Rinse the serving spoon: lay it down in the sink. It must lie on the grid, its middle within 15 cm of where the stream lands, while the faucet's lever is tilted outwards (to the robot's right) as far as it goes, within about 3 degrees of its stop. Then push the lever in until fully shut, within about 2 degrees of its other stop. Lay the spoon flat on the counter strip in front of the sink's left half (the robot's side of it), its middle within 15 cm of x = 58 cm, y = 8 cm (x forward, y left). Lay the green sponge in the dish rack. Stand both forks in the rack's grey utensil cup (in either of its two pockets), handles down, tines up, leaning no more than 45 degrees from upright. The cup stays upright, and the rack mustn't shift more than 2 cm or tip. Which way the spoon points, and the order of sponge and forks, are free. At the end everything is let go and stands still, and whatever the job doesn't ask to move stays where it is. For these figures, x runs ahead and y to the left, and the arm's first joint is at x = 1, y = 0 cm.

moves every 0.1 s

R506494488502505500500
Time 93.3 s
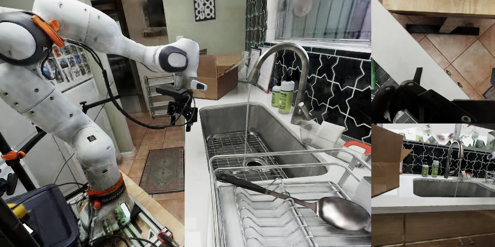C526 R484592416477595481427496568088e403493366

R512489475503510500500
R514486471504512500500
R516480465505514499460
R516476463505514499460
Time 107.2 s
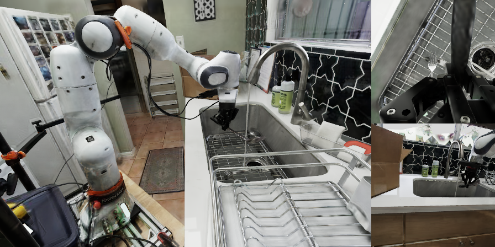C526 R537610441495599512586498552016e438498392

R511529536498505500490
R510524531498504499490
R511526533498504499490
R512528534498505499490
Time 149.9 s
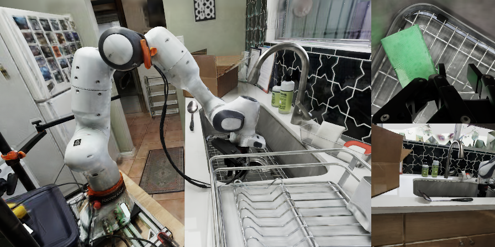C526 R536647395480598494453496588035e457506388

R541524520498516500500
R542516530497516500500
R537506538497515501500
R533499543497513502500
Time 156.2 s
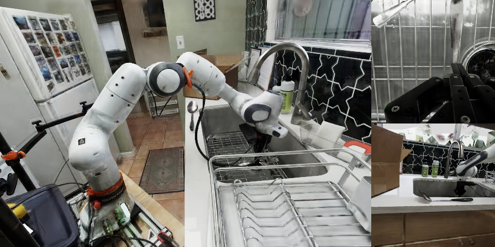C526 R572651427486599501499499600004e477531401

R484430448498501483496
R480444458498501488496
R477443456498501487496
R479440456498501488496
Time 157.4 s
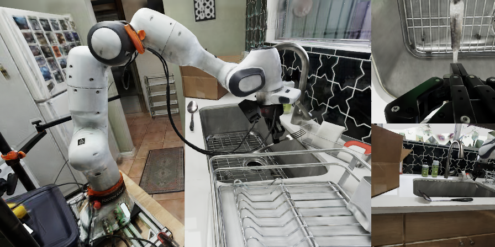C526 R577602394519598499503501600004e451502387

R492420458499500499496
R494422458499500498496
R495426455499500495496
R495430451499501493496
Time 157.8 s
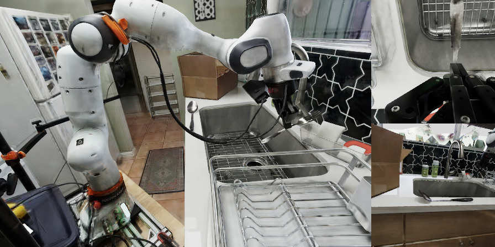C526 R580580382526597498504501600004e445499382

R494437444499501488496
R492442439499501485496
R492447436500501484496
R489452435500501484496
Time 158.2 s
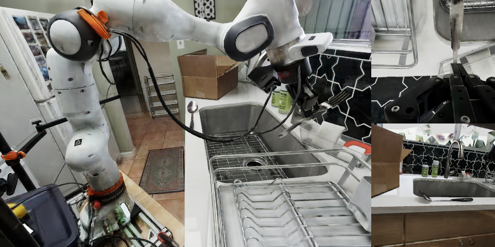C526 R584563364541591496506502600004e438496378

R489454436500501488496
R490455439501500491496
R489468461503499495496
R491479480503499497496
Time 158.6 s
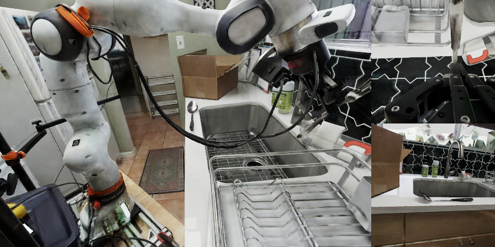C526 R584551346549587494508503600004e434495374

R492490496503498499496
R492495503503498500496
R492496503503498500496
R492496503503499500496
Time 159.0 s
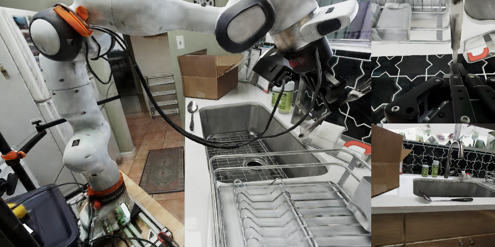C526 R584550346550586495507502600004e434495374

R492496502
R492496501
R492498501
R493500501
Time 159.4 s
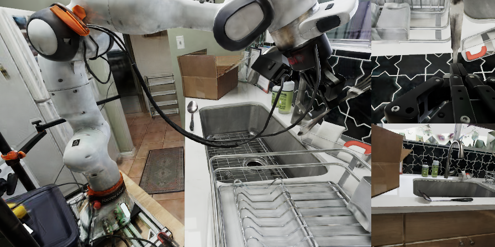C526 R583549346550586496507500600004e433494374

R495502502
R497503502
R499503501
hold
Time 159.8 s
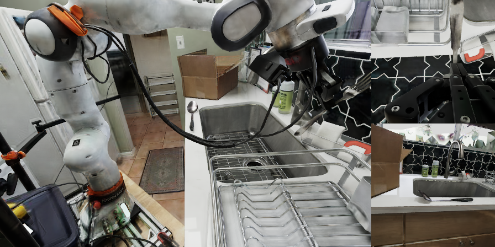C526 R581550347550587497507500600004e432494374

hold
R501499499
R501499499
R501499499
R501499499
R501499499
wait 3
R508497486499500498496
R514495472499500496496
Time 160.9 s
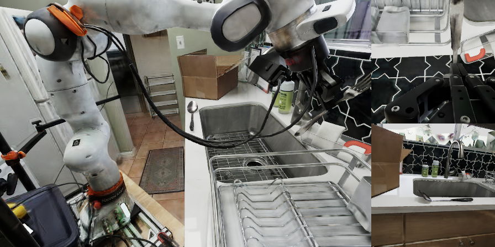C526 R581549345550586497507500600004e432494373

R518494466499500495496
R523494458499500495496
R528495455498500494496
R532495453498500493497
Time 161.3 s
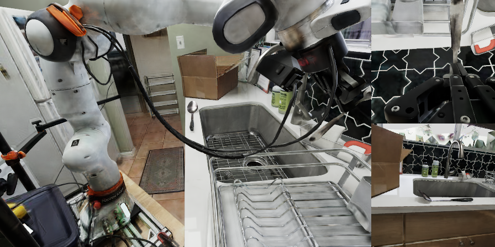C526 R584547335555583498506499600004e435495372

R529498463498500495496
R530498463498500495496
R531497461498500494496
R533495455498500492496
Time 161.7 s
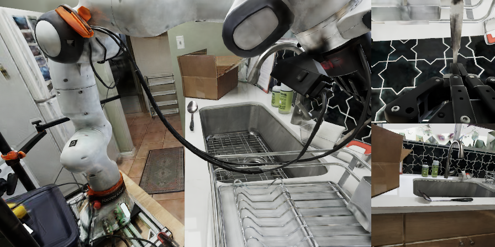C526 R589545326559581498506498600004e440497372

R528497462498500494496
R528498461497500493496
R530498460497500492496
R532497456498500491497
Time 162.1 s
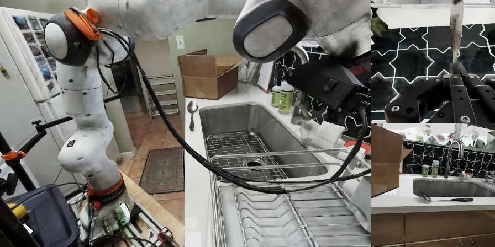C526 R594543313566575497506499600004e446499370

R528499464498500493496
R527504461498500491496
R528508460498499489496
R529512455498499487496
